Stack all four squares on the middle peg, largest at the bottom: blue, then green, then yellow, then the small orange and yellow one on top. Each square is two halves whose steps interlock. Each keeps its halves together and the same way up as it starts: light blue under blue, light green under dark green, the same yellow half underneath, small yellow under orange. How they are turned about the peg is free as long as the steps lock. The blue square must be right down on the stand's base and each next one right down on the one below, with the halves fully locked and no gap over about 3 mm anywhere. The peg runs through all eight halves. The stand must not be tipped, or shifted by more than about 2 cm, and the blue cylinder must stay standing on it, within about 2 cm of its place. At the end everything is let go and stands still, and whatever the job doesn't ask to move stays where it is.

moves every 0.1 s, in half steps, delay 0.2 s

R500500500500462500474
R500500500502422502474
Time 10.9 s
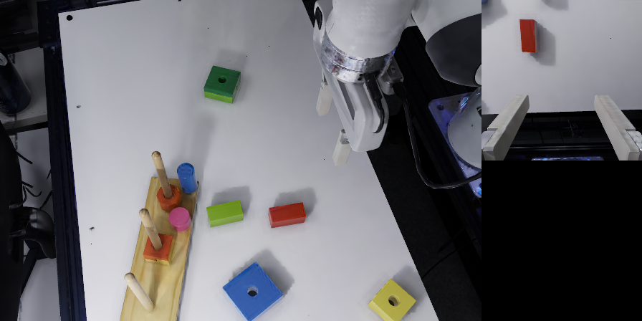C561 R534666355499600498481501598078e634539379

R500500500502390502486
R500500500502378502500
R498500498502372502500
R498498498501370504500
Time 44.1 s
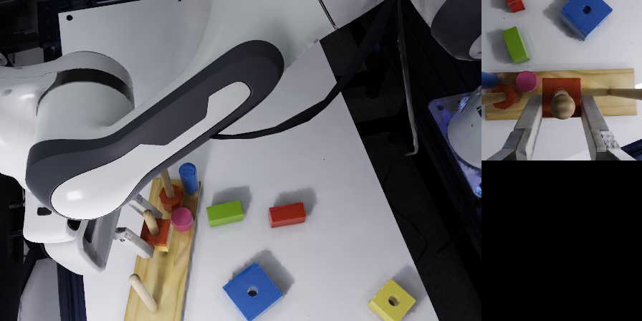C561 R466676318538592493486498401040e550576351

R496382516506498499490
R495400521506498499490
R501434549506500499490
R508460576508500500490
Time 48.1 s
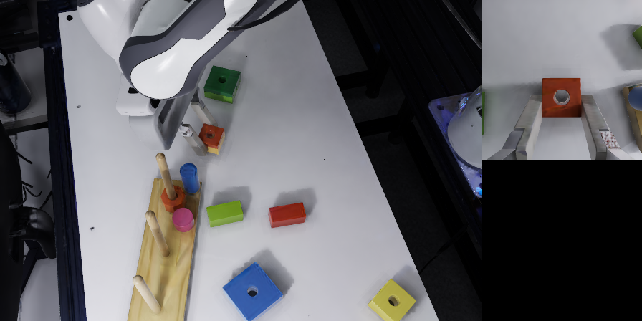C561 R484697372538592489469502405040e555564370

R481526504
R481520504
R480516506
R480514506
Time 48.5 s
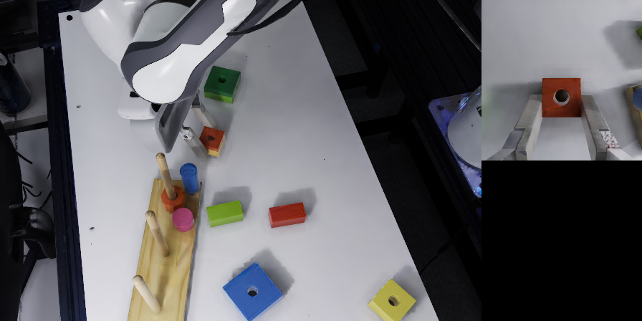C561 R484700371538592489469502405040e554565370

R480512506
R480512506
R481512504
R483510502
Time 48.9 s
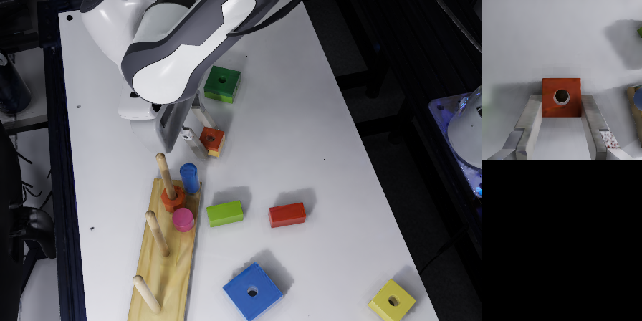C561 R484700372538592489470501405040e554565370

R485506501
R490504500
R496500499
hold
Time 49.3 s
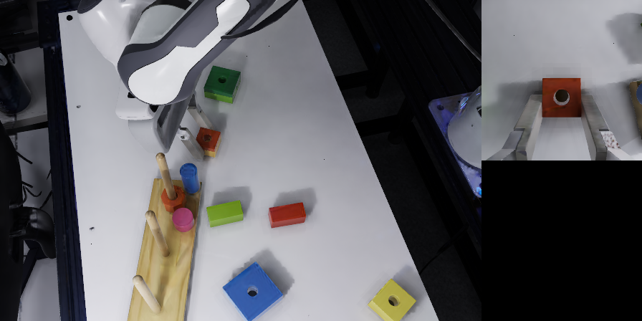C561 R482701372537592489471500404040e553567370

R504500499
R506500499
R506500499
R506500499
R506500499
R504500499
hold
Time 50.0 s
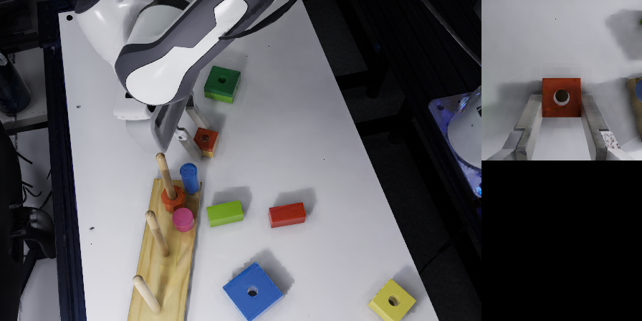C561 R481701372537592489471500404040e552567370

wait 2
R502500500500502500539
R502500500500502500539
R502500500500502500533
R500498502500502500513
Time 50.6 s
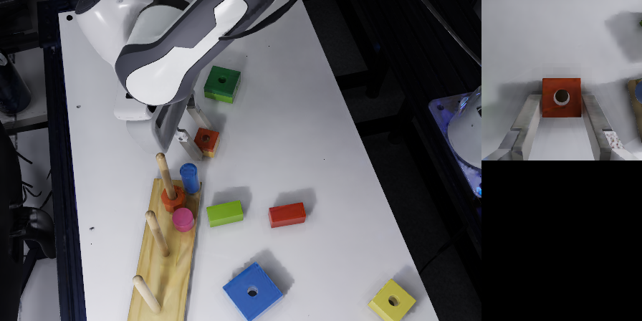C561 R482702372538592489471500404054e552567370

R498494502
R498494500
R498494500
R496484501
R494476501
R487452503
R484430507
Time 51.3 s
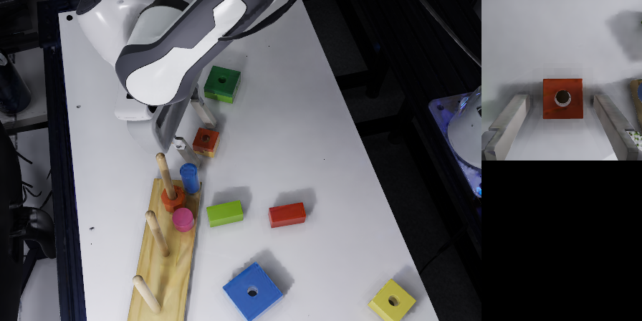C561 R482702372538592488471500404077e552567371

R499410506502506502500
R515400505503512503500
R551400483505526505500
R585406462507536506500
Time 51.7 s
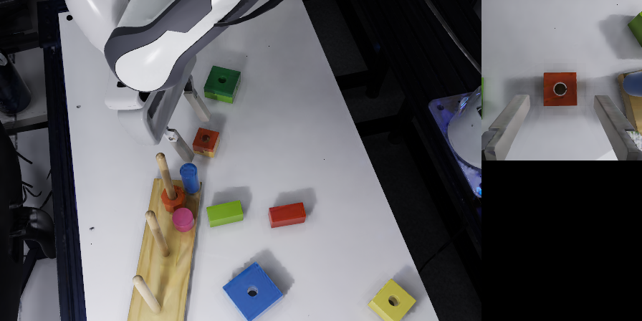C561 R479694372537592487470498405077e554565371

R598422440507538506500
R595438425506538508500
R584450419508536510500
R570462415508534510500
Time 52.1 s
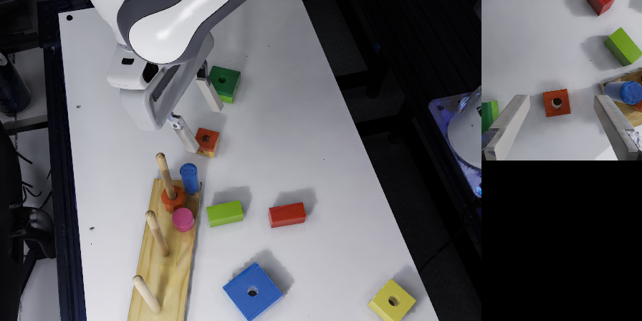C561 R485682368533593483455500410077e564555371

R561468413508534510500
R552472413506534510500
R545476412506536510500
R541482411508536510500
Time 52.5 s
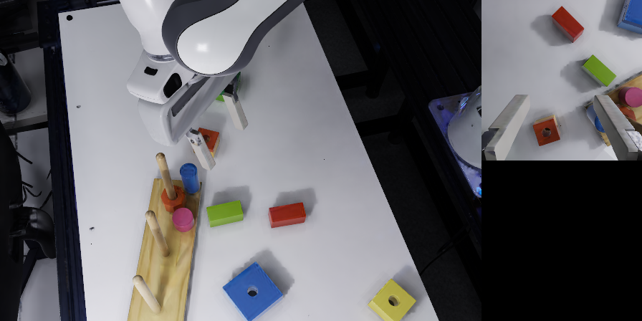C561 R494676354527594481441500419077e576547369

R537484410508536508500
R531494407506530508500
R525500407505526507500
R521506408505524507500
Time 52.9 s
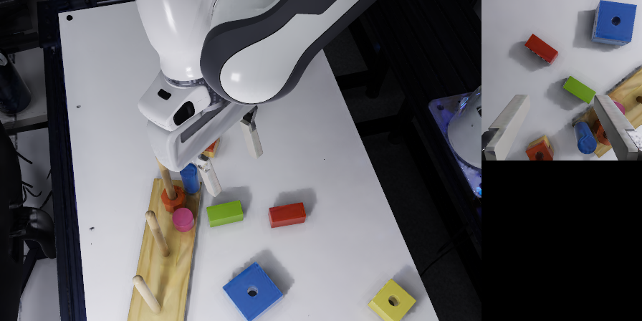C561 R498674340521595480429501430077e582544367

R514518411505518505500
R510526412503512505500
R505534413502506502500
R498550418
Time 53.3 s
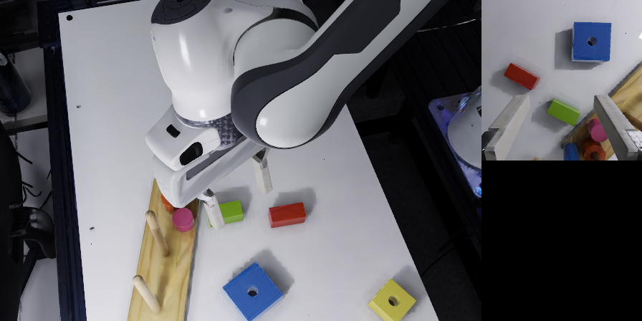C561 R500674326518596479422501437077e584544364

R492560424
R485562431
R482552445
R483548457
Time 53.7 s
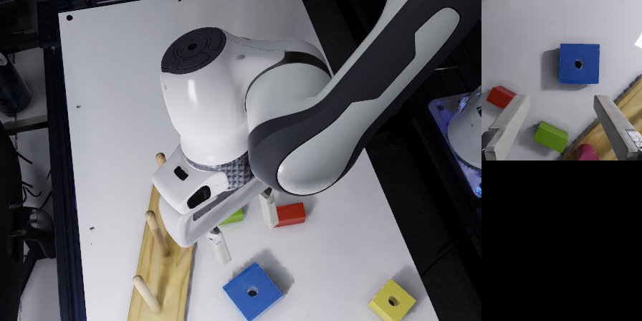C561 R502679314517596479422500437077e582545360

R487542466
R490538473
R491534477
R492530480
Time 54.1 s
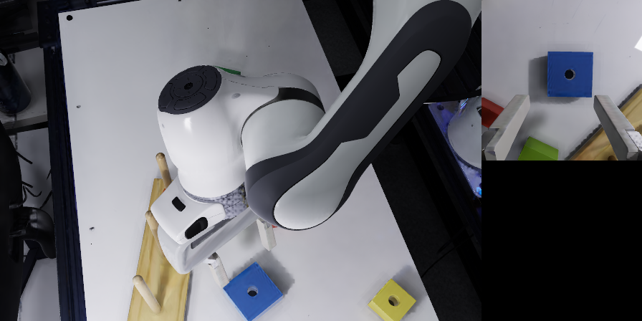C561 R501686308518596479422501438077e576549357

R492526482
R494524482
R493524484
R495526485
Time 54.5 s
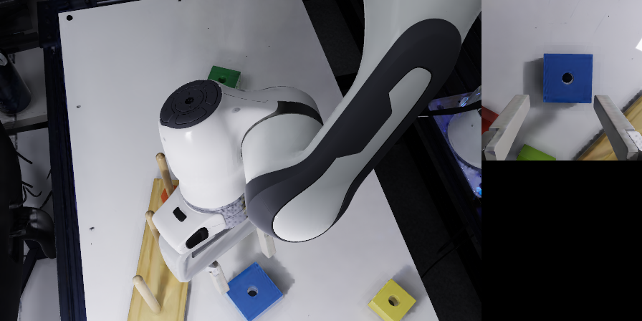C561 R501689307518596479422501438077e574550356

R495522487
R492518488
R492512490
R492508490
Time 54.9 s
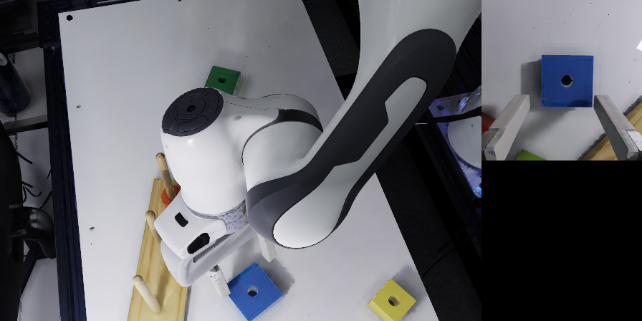C561 R501691306518596479422501438077e573551355

R492506490
R492508490
R494508490
R495508495
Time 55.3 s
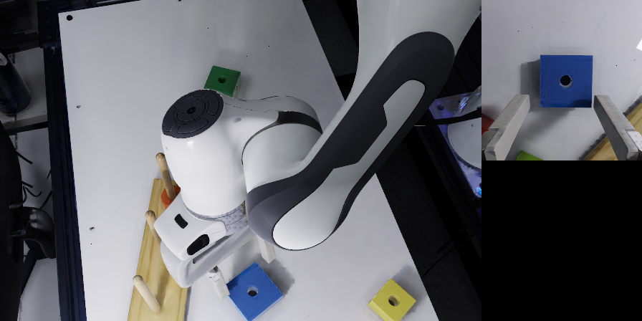C561 R501692306517596479422501438077e573552355

R497504497
R498502502
R499498504
R499498504
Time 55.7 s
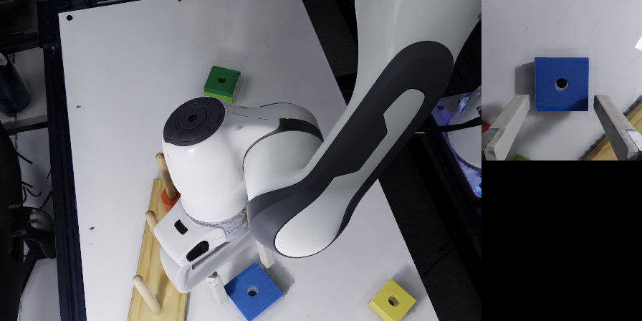C561 R501693304516596479421500439077e572552354

R501498504
hold
hold
hold
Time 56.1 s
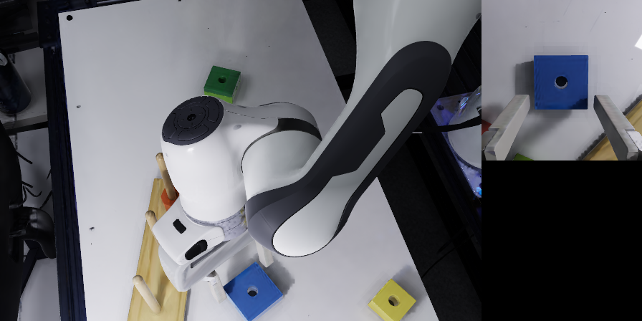C561 R500693305516596479421500439077e572552354

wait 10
R502500500
R502504498
R502506498
R502508498
R502508498
R502508498
R502508498
R502508498
R500508498
R500508498
R498506498
R497506497
R497504497
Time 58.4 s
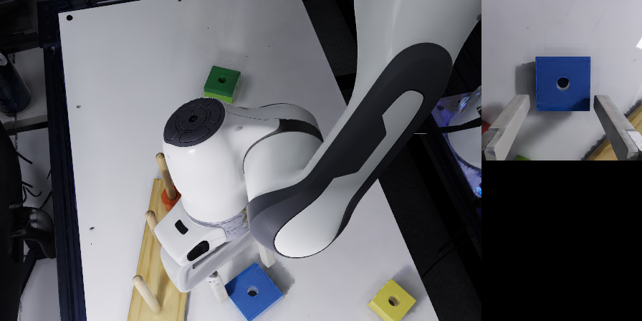C561 R501694305517596480421501439077e572553354

R497502497
hold
hold
hold
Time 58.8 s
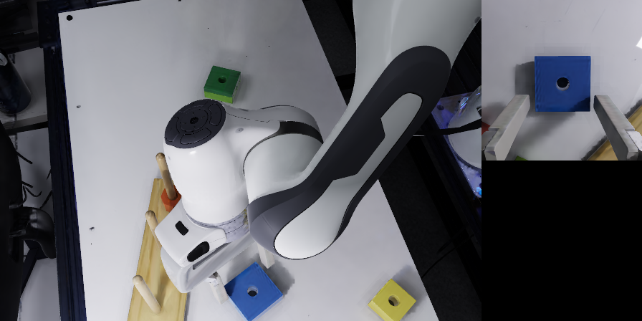C561 R501694305516597480421500439077e572553354

hold
R498504500
R496510499
R496516499
R498522500
R498524500
R496522499
R496520499
R496518499
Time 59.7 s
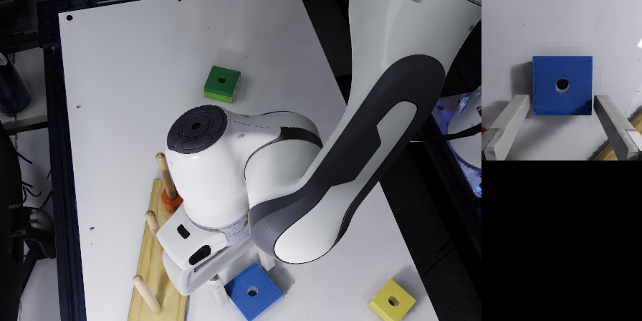C561 R501697305516597480421500439077e570554353

R494514499
R494514499
R494514499
R494510499
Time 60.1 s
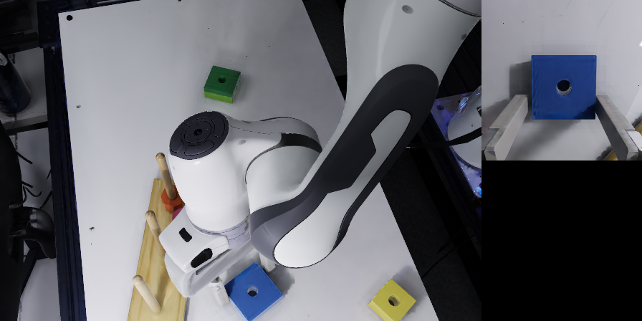C561 R501700305516597480421500439077e569555352

R494506499
R494502499
R492500498
R494500499
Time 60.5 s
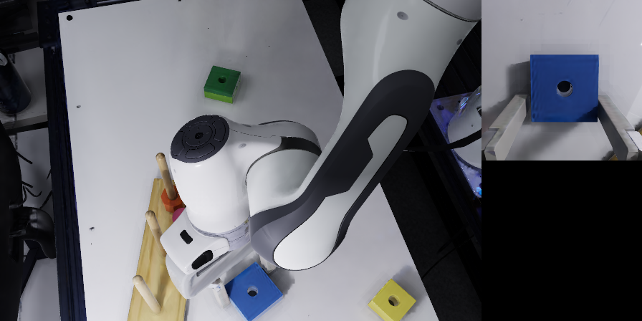C561 R501701305516597480421501439077e568556352

R496500501
hold
hold
hold
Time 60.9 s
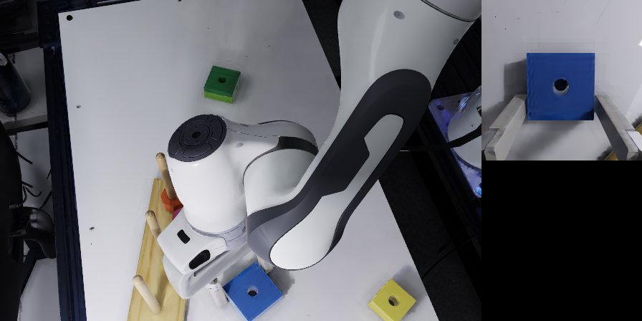C561 R500701304516597479421500439077e568556352

hold
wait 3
R502500500500500500460
R502500500500500500460
R502500500500500500460
